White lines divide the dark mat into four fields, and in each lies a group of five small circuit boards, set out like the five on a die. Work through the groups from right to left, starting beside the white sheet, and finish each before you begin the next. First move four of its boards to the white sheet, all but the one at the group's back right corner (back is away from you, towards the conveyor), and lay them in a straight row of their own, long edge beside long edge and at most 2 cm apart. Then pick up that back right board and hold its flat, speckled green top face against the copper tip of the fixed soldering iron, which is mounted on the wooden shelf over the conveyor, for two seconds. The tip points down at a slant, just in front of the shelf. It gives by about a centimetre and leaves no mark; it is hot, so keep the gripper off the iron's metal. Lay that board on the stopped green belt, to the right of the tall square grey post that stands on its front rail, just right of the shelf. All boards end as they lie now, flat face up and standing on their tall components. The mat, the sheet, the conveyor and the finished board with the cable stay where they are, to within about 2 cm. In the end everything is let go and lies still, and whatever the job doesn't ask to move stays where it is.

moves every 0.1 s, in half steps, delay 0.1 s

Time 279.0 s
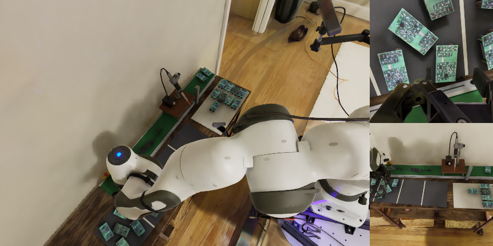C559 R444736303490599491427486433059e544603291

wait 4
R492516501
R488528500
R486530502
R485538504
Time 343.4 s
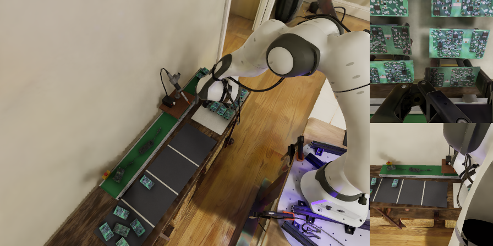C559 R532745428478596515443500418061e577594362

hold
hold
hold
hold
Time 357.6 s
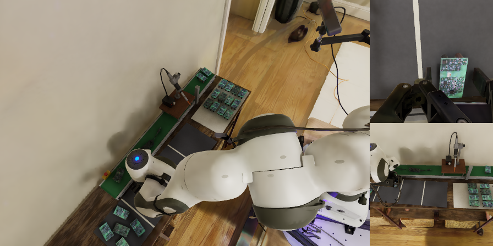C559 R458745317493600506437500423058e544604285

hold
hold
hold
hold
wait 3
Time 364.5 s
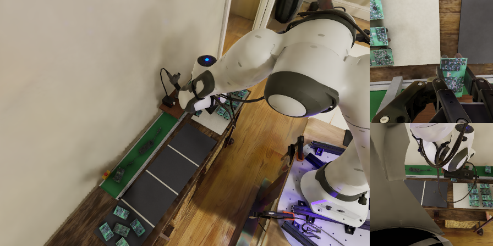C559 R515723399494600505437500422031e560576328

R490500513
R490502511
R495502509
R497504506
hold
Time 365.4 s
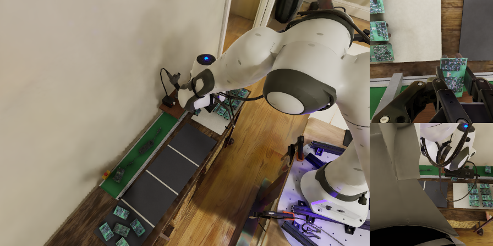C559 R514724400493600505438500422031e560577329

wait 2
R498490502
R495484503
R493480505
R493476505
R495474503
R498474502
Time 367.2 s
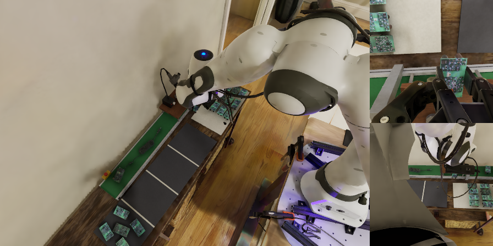C559 R511720402493600505438500421031e561576328

R507496495
R505496497
R502496498
hold
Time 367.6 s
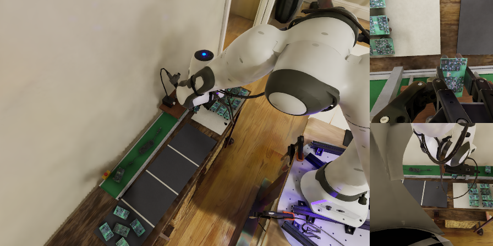C559 R512720401493600505438500422031e561575328

hold
hold
hold
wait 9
R511512493
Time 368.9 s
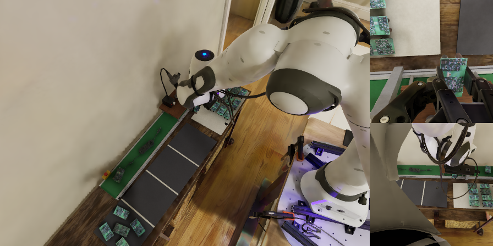C559 R512719401493600505438500422031e561575328

R524524485
R549526499
R566524515
R576516537
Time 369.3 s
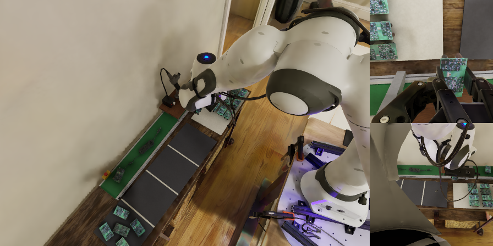C559 R516721401494600507438502422031e561575328

R577508553495502503490
R574500559493504505490
R553500542493504505490
R547498541493504505490
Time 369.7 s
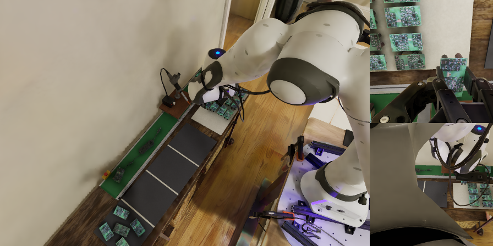C559 R528722410496600508437504423031e564574333

R542498542493504505490
R546498549493504505490
R537500542491502505490
R526500556491502505490
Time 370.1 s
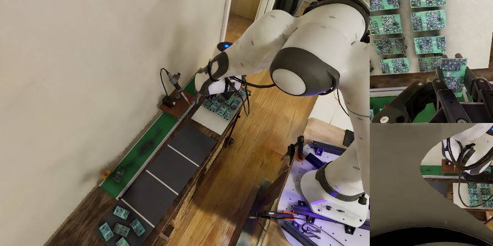C559 R536721417496600509435504424031e567574338

R516498571491502505490
R512498587493504505490
R508504574493502503490
R491514579496502501490
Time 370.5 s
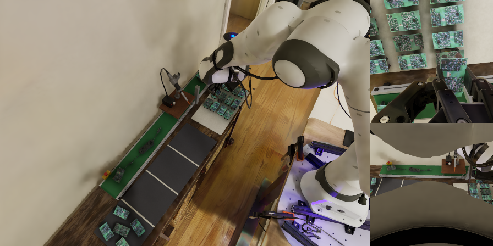C559 R540717427494600508432501427031e570574341

R472520581
R457524591496502497490
R463528576
R453530574494504497490
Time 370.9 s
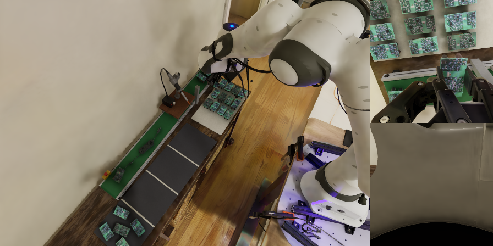C559 R537715437492599508431500427031e570577345

R445532573494504497490
R433530575494506497490
R442530567496504497490
R440542566496504497490
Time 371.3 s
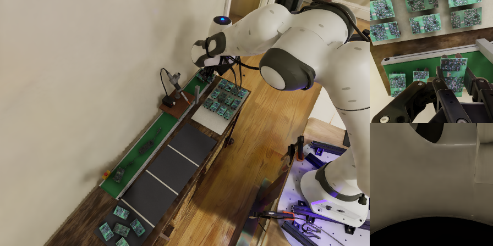C559 R529714445493599508430500429031e568585348

R440554566496504497490
R445558561494504497490
R461576549496502497490
R479588535
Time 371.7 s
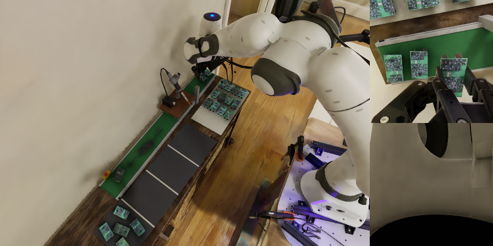C559 R520716453493599508428500431031e566594352

R491592521
R494580511494500497490
R493568507
R491560507
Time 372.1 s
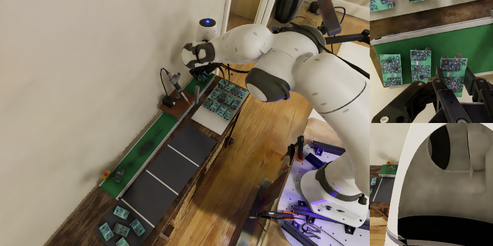C559 R519724456495600508428502430031e565603355

R493552505494502501490
R495550503493502503490
R496550501493502503490
R496548499493502503490
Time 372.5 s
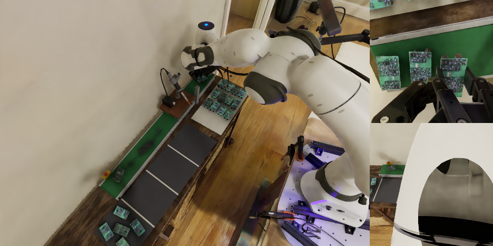C559 R519728456495600509428502430031e565607355

R496546499493500503490
R496546499
R496546497
R499544496
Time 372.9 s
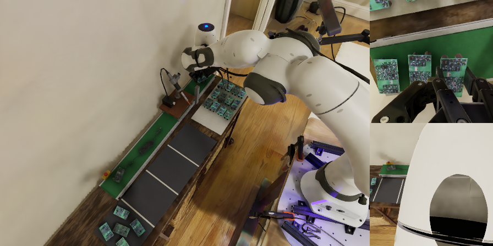C559 R519730456495600508428502430031e565608356

R498542498
R496538499
R496536499
R496534501
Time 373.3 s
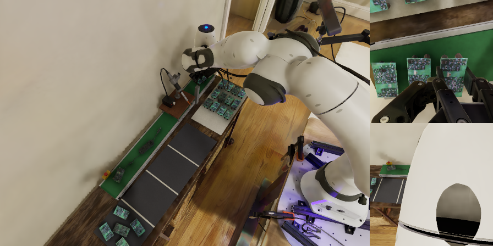C559 R519731455495600507428502430031e565609356

R496534501
R495530503
R495520505
R493510503
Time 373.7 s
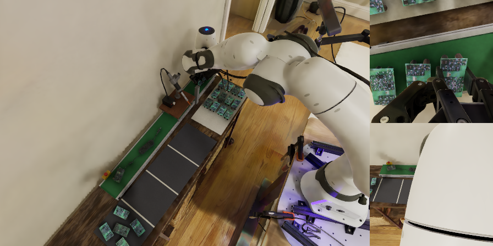C559 R520734455495600506428500431031e566611357

R492500501
R492494497
R495494495
R501496494
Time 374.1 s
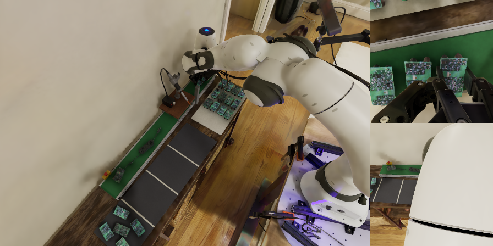C559 R519735456493600506428500431031e566613358

R505498495
R505498495
R505498497
R505498497
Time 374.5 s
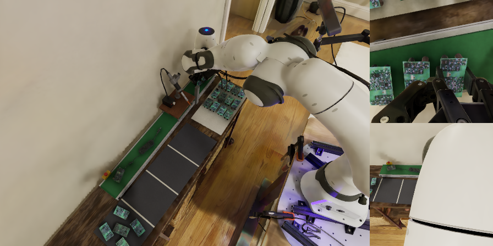C559 R518735456493600506428499431031e566613358

R505498497
R504498499
R504498499
R504498499
R504498499
R504498499
R505498497
R503498496
R503498496
R501496496
R501496496
R498496498
R498496498
hold
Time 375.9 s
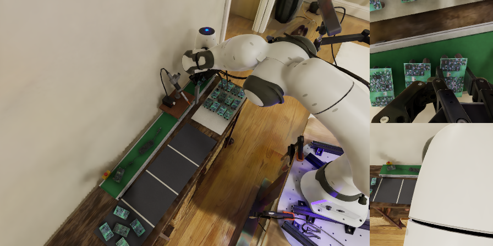C559 R519735456494600505428499430031e566613358

hold
hold
hold
hold
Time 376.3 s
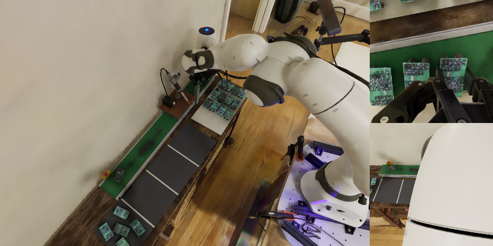C559 R519735455494600505428499430031e566612358

R500502502502502500514
R500500502502502500507
R500500502502500500507
hold
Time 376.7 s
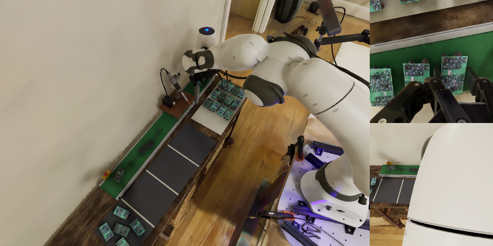C559 R519735455494600505428499431040e566612358

hold
hold
hold
hold
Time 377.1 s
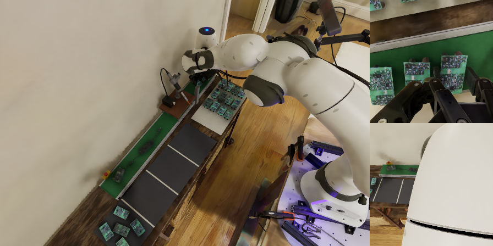C559 R519735456494600506428500431038e566612357

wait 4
R503494496
R505488493
R505476493
R503464492
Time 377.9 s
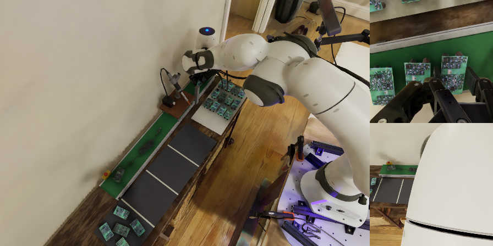C559 R519734455494600507428500431038e566611357

R503434492
R507408495498496500500
R531412478498490500500
R556426459496482499500
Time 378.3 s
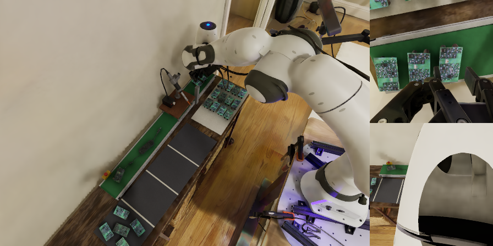C559 R519724456492599508429500430038e566603355

R568448447496480499500
R572470433496476499500
R568486423498472502500
R558494415497472504500
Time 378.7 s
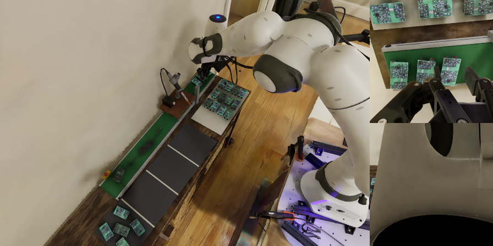C559 R528718451492600506436500423038e568591353

R538496406499470506500
R518492400499470506500
R502488397499468508500
R495486423499478506500
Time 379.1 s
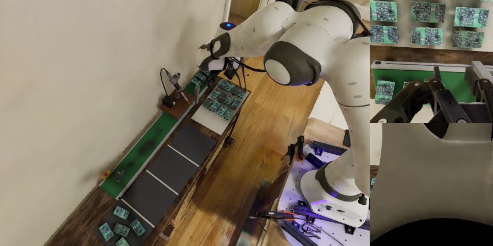C559 R535719437491599504449499414038e571581349

R488484426499478506540
R482486425501476506540
R475488418501472506540
R479488436501478506528
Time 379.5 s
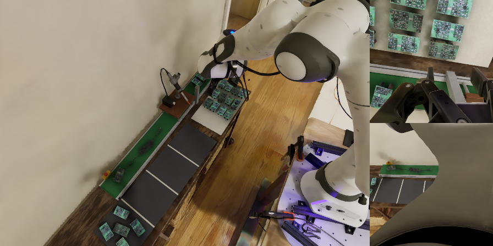C559 R535719424488599502461497408060e573574345

R475488434501476506514
R469486433501474506500
R464486424501472506500
R470486441501478506500
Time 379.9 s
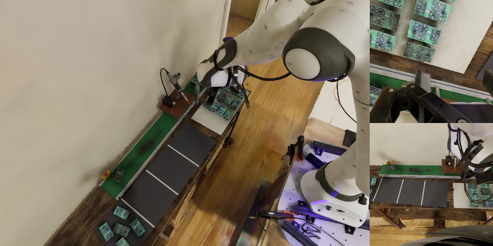C559 R532719413487599500473496404081e574570342

R466486439501478506500
R465486436501476506500
R460486428501472508500
R463486444501480506500
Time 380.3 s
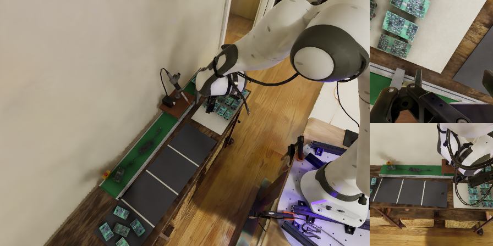C559 R529719401486599498486496401081e574567339

R462486442501478506500
R458486440501476506500
R453486431501472508500
R459486448501480508500
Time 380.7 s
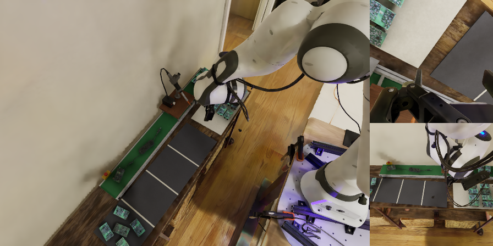C559 R525719390485599495499495400081e575565336

R458486443501478508500
R454486441501476508500
R449486430501472508500
R455486447501480506500
